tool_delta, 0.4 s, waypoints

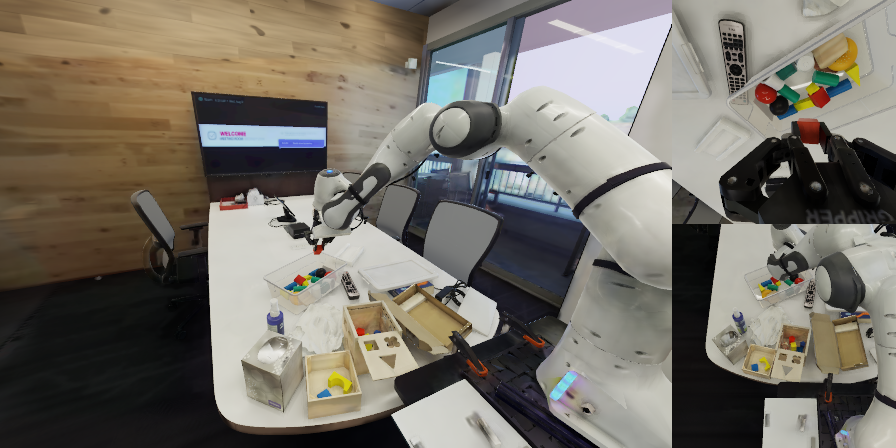R -60 429 910, -12 94 33, -94 0 -33, 28. Camera 656, 1 34 94, 100 -2 0

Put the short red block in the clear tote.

R500499621500501501491
